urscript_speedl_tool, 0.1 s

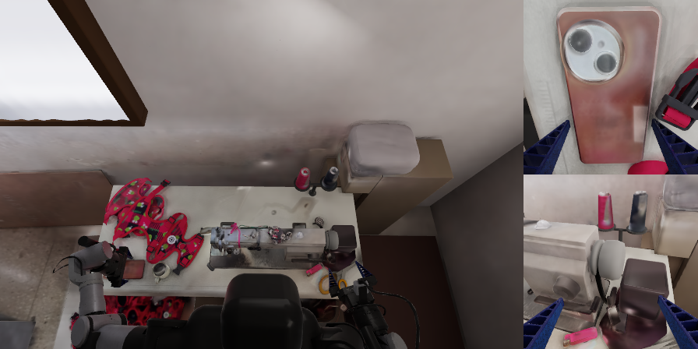R 285 1096 171, -24 30 92, 97 0 25, 103. L -598 1284 194, 0 100 0, -1 0 100, 94. Camera 1297, -1 89 45, 100 1 0

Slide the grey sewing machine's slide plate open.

speedl(in_tool([0.000, 0.000, 0.000, 0.00, 0.00, 0.00]), a=5) # right
rq_move(0) # right
speedl(in_tool([-0.011, -0.003, -0.092, 0.01, -0.03, 0.01]), a=5) # left
rq_move(23) # left
